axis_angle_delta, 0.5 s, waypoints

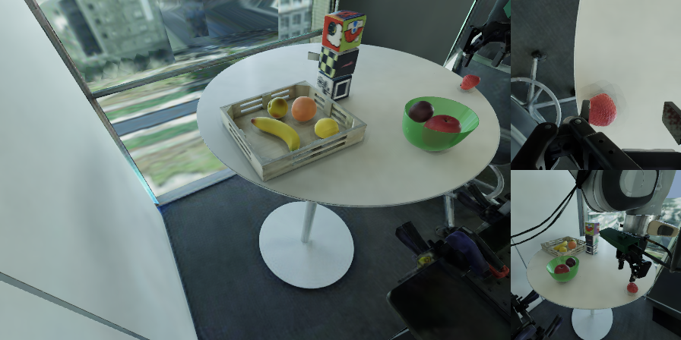R 512 -333 98, -1 -1 -100, 59 81 -1, 71. Camera 162 535 449, 63 -26 -73, -45 -89 -7

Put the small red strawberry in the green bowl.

position: 1.5 -4.2 -1.0; rotation: 0.13 -0.08 -0.99 6.5; gripper: 7.1
